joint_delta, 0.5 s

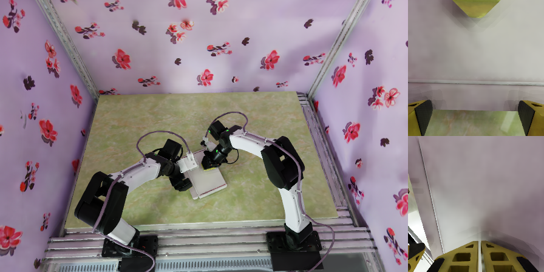R joints 34 123 88 -46 -34 15, 302 18 41, -22 53 -82, 32 -75 -58, 0. L joints -29 89 49 -28 16 35, 264 105 53, 16 -41 -90, -92 -40 1, 79. Camera -150 43 986, 55 -2 -84, -3 -100 1

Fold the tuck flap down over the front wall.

R500501505489509499500 L500509489519496501501
